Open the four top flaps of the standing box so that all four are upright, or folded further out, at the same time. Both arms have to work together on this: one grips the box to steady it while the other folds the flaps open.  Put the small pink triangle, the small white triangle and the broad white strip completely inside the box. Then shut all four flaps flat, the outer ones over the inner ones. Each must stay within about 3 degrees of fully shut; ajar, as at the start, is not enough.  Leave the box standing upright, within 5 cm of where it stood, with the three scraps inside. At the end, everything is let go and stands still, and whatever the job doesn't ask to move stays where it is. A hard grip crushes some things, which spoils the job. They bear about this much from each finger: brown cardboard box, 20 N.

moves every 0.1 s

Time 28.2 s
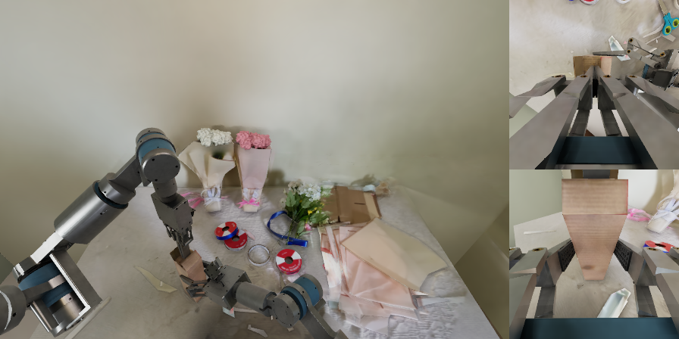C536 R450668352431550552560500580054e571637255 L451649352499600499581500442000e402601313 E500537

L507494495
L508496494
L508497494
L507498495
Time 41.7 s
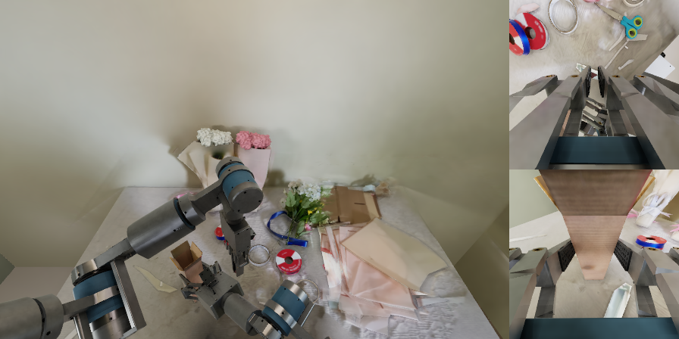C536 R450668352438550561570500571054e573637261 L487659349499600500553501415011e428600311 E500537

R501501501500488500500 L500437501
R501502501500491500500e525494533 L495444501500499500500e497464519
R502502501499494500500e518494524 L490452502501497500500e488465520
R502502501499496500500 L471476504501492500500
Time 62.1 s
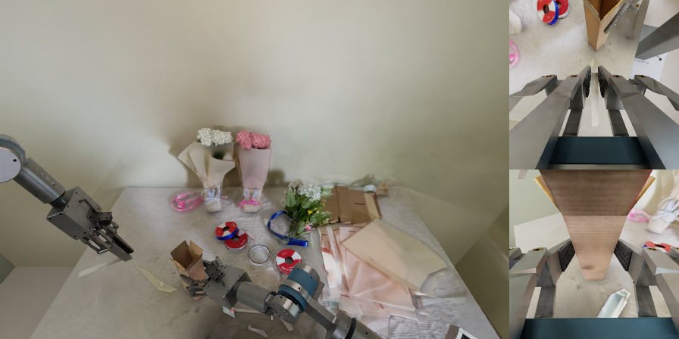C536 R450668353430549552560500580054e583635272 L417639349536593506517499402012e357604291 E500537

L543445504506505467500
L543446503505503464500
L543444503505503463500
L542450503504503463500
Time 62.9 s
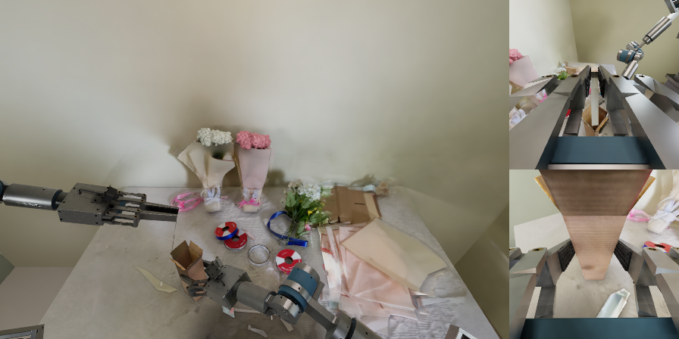C536 R450668352430549552560500580054e583635272 L455606352596526508509500400012e376624281 E500537

L524503501500500492500
L511502501500500496500
L502502500
hold
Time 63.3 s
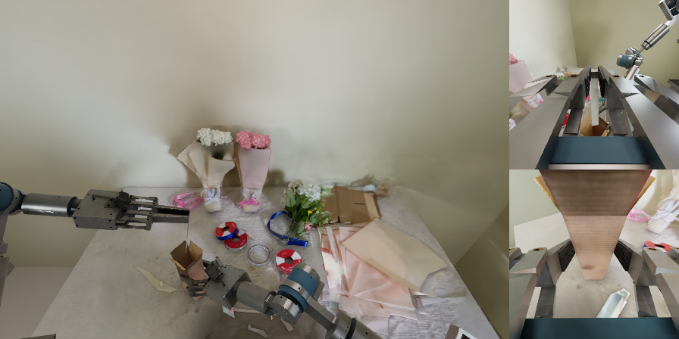C536 R450668352430549552560500580054e583635272 L460607352597521508508500400012e381627279 E500537

hold
hold
L500505500
L499509500
L498519500
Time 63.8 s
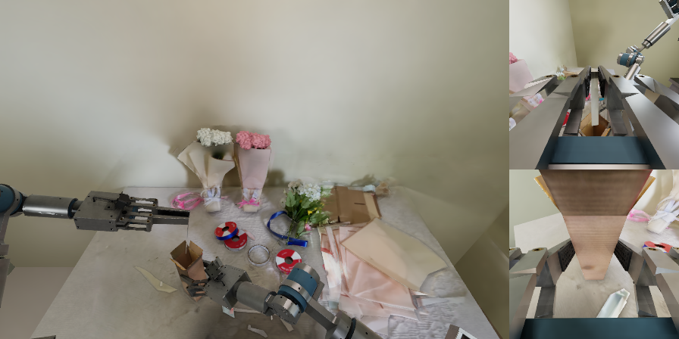C536 R450668352430549552560500580054e583635272 L459610352597521508508500400012e381627278 E500537

L498528500
L497534500
L496538499
L496541499
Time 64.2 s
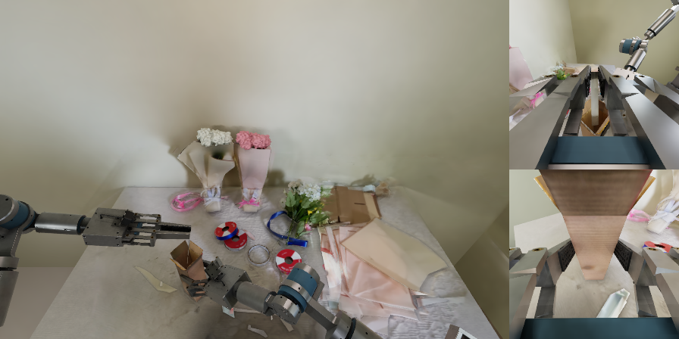C536 R450668352430549552560500580054e583635272 L457625352597522508508501400012e382630273 E500537

L497541500
L497539500
L497538499
L497527499
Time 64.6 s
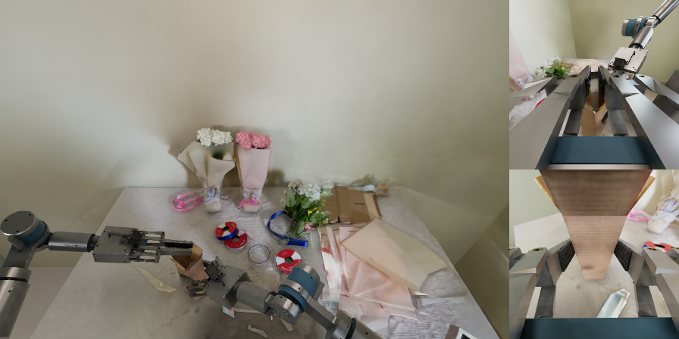C536 R450668352430549552560500580054e583635272 L456641352597522508508500400012e384632270 E500537

L498516500
L500507500500500500516
L500502500500500500516
L500500500500500500512
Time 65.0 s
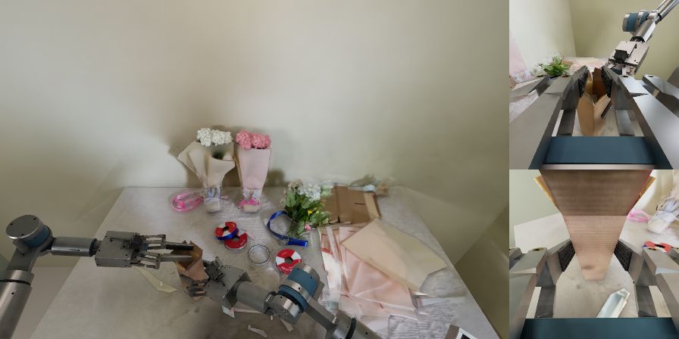C536 R450668352430549552560500580054e583635272 L456644352597522508508500400025e384632270 E500537

hold
hold
hold
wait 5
L500496500
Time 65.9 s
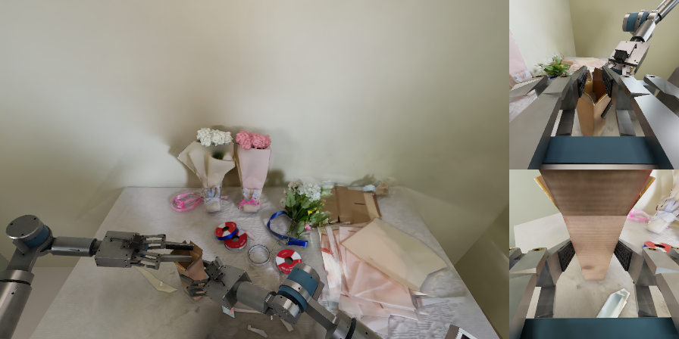C536 R450668352430549552560500580054e583635272 L456644352597522508508500400026e384632270 E500537

L500492500
L498489499499499506500
L497488498498497511500
L496494497497495521500
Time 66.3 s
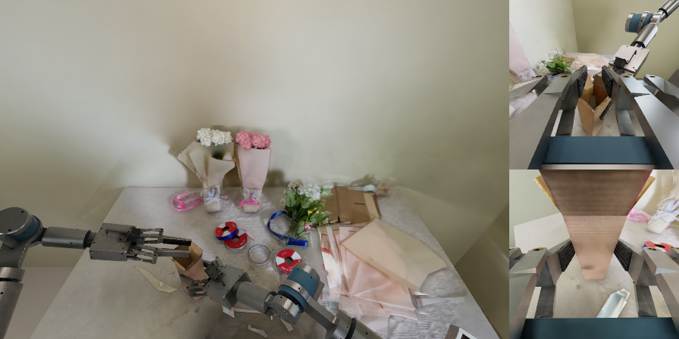C536 R450668352430549552560500580054e583635272 L455639352593534511512497401026e382631271 E500537

L495500496496494530500
L494501497496494532500
L493502497496494532500
L493502497494492530500
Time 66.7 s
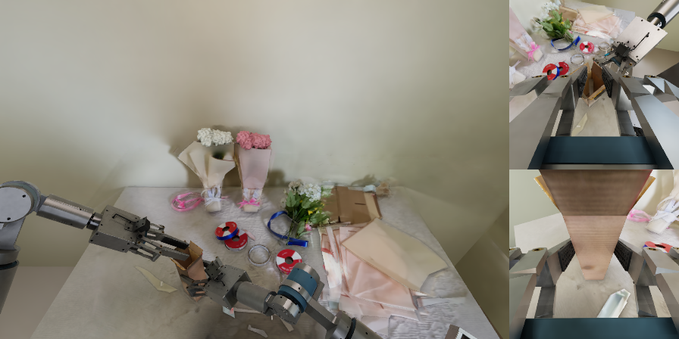C536 R450668352430549552560500580054e583635272 L453640349566574514524497403026e378625281 E500537

L493500497493489528500
L493500498491483525495
L494498498489478521495
L496499497489478519490
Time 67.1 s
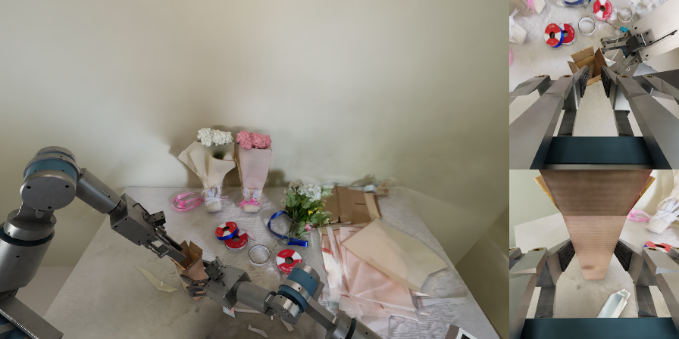C536 R450668352430549552560500580054e583635272 L450641348532594514553494415021e387615299 E500537

L496499497489478519490
L496499496489480518491
L496499496489481517493
L497499498492486512494
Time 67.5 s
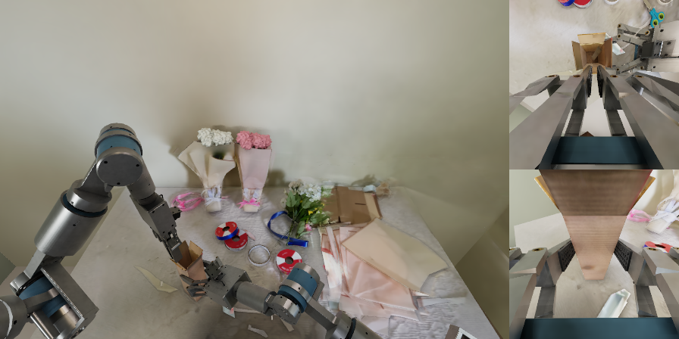C536 R450668352430549552560500580054e583635272 L448641346504600503577498436006e401606310 E500537

L500498498495492507495
L500499499498496503500e499491506
Le493495503
hold
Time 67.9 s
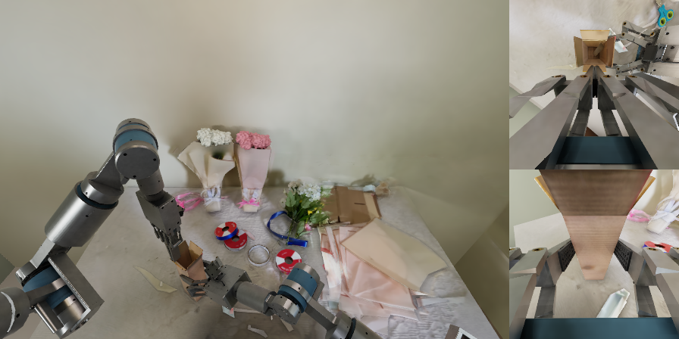C536 R450668352430549552560500580054e583635272 L447641346499600499581500441000e403603312 E500537

hold
hold
L495503493
L490506487501500499500
L491508489
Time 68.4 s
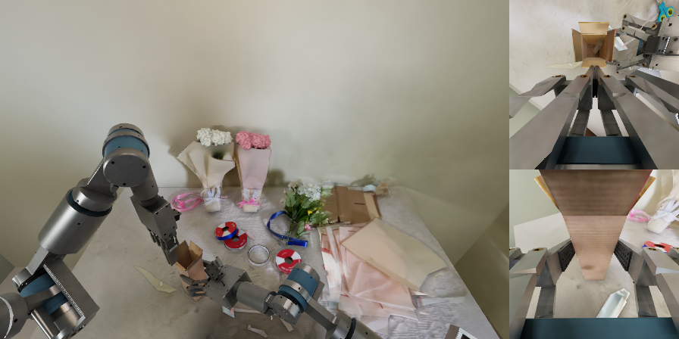C536 R450668352430549552560500580054e583635272 L445642343500600501580500440000e401605310 E500537

L493508492e483502497
L496510495e483499499
L498512498
L500510501
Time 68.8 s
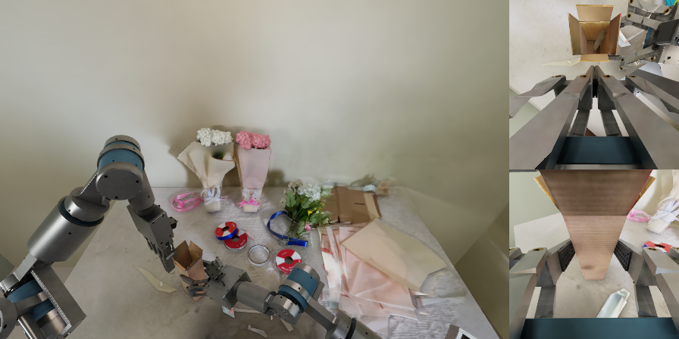C536 R450668352430549552560500580054e583635272 L444646341500600500580500441000e396606309 E500537

L502509502
L505504506
L507500509e500490507
L506499510e500489508
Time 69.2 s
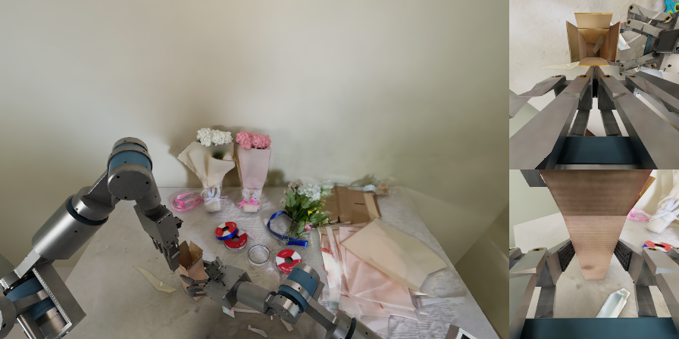C536 R450668352430550552560500580054e583635272 L446648344500600500580500441000e396605310 E500537

L507497509
L507499509
L507501510
L507504510
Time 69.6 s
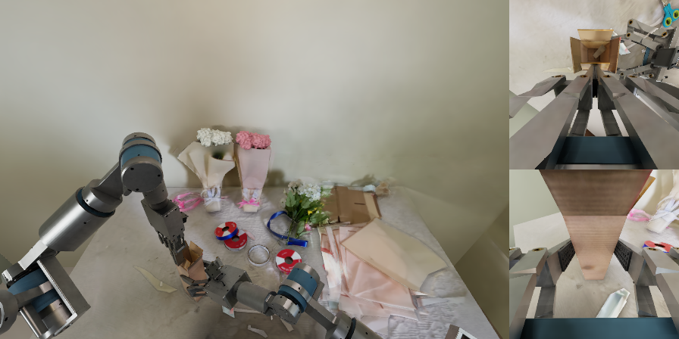C536 R450668352430550552560500580054e583635272 L448648348500600500581500441000e397603312 E500537

L507506509
L506507507
L504509506
L503507504
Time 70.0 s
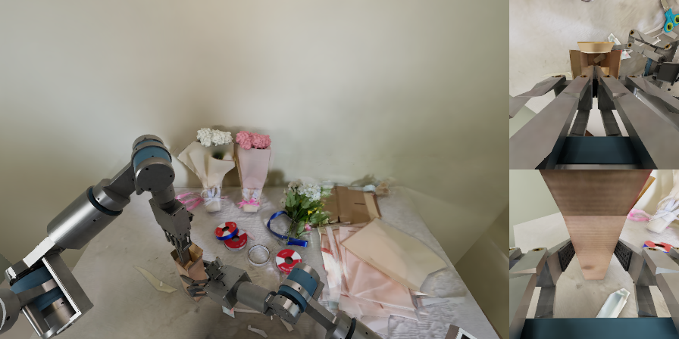C536 R450668352430550552560500580054e583635272 L450651351500600501581500441000e398602312 E500537

L502504503
L502501502
L501499501
L501488501
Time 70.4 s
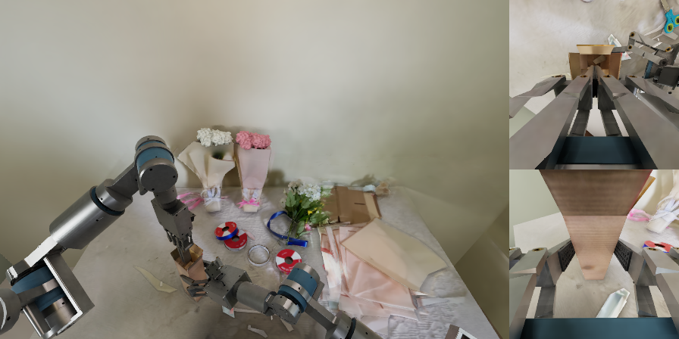C536 R450668352430550552560500580054e583635272 L451651351500600500580500441000e399602313 E500537

L502479502
L506479508
L510482513
L513488517
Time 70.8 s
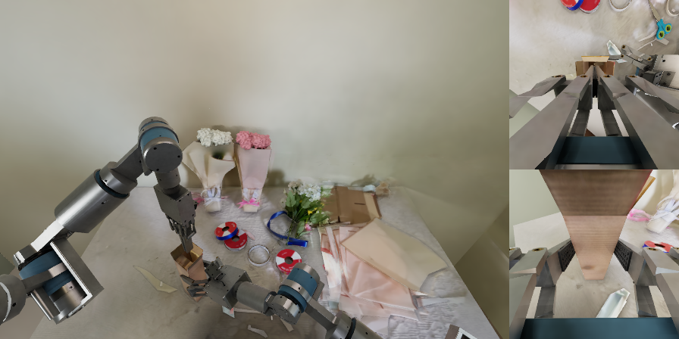C536 R450668352430550552560500580054e583635272 L454643355499600500580501441000e403596316 E500537

L513494518
L512498517
L512500515
L508504511
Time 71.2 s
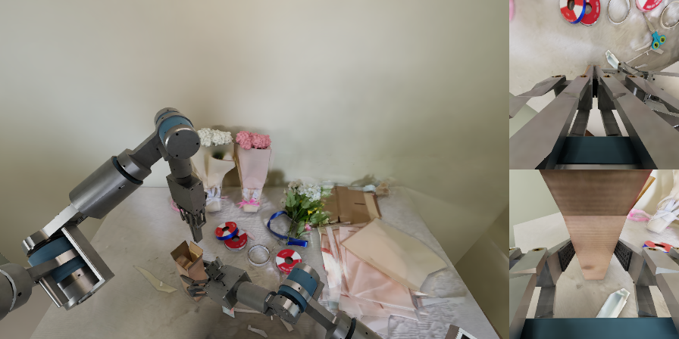C536 R450668352430550552560500580054e583635272 L459643362500600500580500441000e408590319 E500537

L505507508
L503510504
L502512501
L500510499e494500500
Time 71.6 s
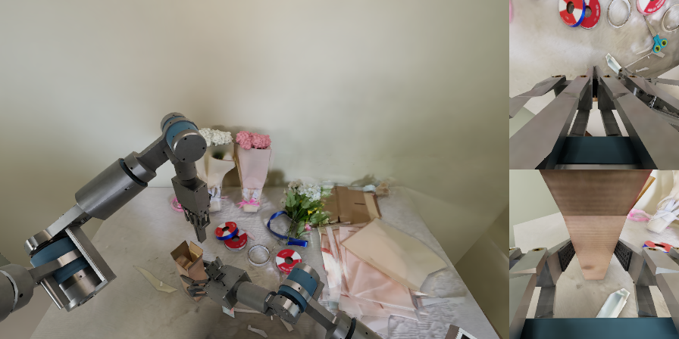C536 R450668352430550552560500580054e583635272 L461646364500600500580500441000e408591319 E500537

L498508498e492500500
L495504495
L493500491
L493499490
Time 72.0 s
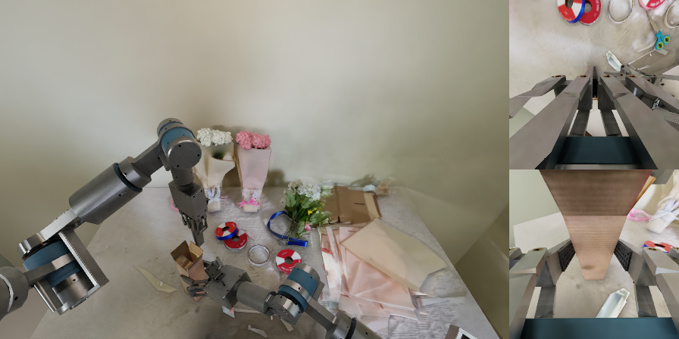C536 R450668352430550552560500580054e583635272 L459648361500600501580500440000e405592318 E500537

L493498491
L493500490
L492502490
L493504490
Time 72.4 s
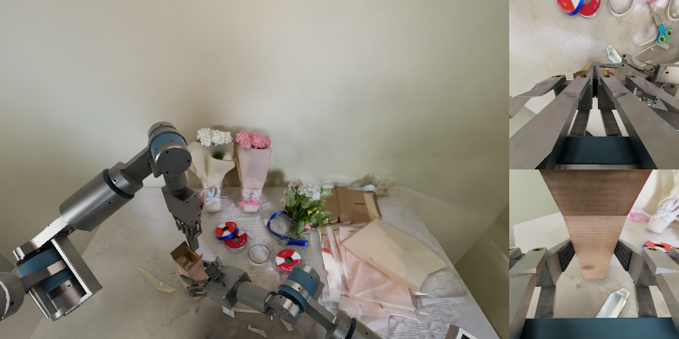C536 R450668352430550552559500580054e583635272 L456648357500600501580501440000e402595316 E500537

L494506491
L494509493
L495510494
L497507495
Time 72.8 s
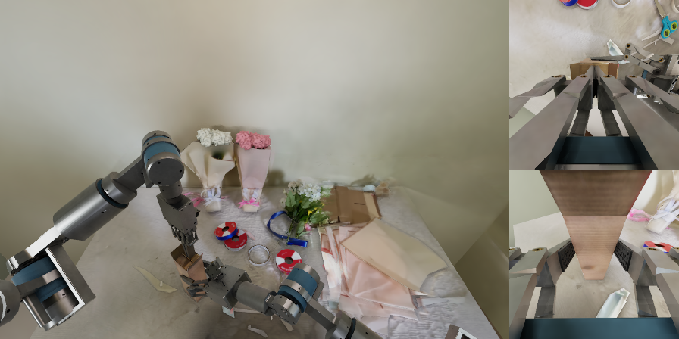C536 R450668352430550552559500580054e583635272 L453651354500600500580500440000e399599314 E500537

L497505497
L498501498
L499499499
L498489496
